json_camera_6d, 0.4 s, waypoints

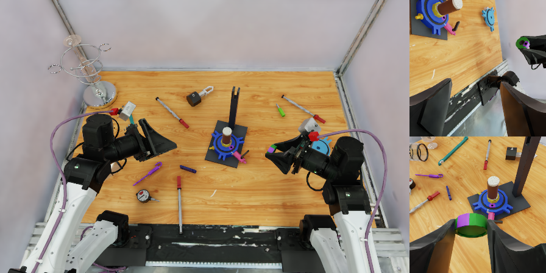R 199 40 789, -78 -43 45, 62 -64 46, 38. L -107 26 780, 76 -30 57, 51 -25 -82, 55. Camera 962, -2 -50 -86
{"right": {"position": [0.199, 0.040, 0.789], "rotation": [-0.090, -0.640, -0.763, 0.616, -0.637, 0.463], "gripper": 0.038}, "left": {"position": [-0.107, 0.026, 0.780], "rotation": [-0.388, -0.921, 0.042, 0.515, -0.254, -0.819], "gripper": 0.055}}

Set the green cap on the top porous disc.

{"right": {"position": [0.145, -0.008, 0.750], "rotation": [0.065, -0.514, -0.855, 0.492, -0.729, 0.475], "gripper": 0.000}, "left": {"position": [-0.026, -0.004, 0.748], "rotation": [-0.405, -0.853, 0.330, 0.172, -0.425, -0.888], "gripper": 0.056}}
